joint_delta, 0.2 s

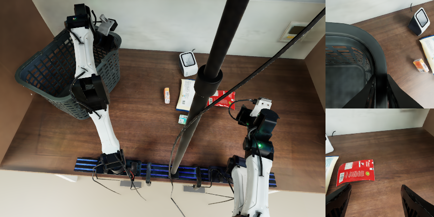R joints -14 26 23 -22 -2 1, 246 -306 198, 88 -20 -42, -22 -97 -1, 65. L joints 17 119 134 -78 29 32, 473 312 287, 51 -35 -79, -39 -91 15, 17. Camera -191 47 913, 50 3 -87, 7 -100 1

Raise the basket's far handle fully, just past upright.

R500500500500500500499 L516444417584550516492
